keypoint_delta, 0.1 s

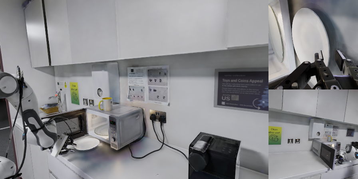R -452 549 1037, 54 58 61, -41 81 -41, 30. Camera 580, 0 14 99, 100 4 0

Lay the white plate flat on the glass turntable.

R510506515499504496504497499
